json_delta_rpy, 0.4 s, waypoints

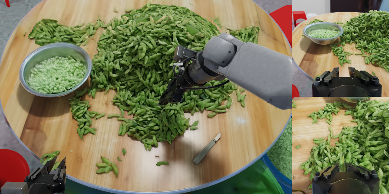R 658 -65 80, 13 48 -87, 96 -29 -1, 13. L 459 228 148, 83 -16 -54, -14 -99 7, 23. Camera 113 39 885, 58 -6 -81, -10 -99 0

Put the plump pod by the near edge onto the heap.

{"right": {"position": {"x": 8.8, "y": -2.7, "z": -13.4}, "rotation": {"roll": -0.3, "pitch": -0.7, "yaw": -0.3}, "grip": 0.29}, "left": {"position": {"x": 16.5, "y": -38.2, "z": -23.9}, "rotation": {"roll": 2.8, "pitch": 8.5, "yaw": 2.5}, "grip": 0.25}}
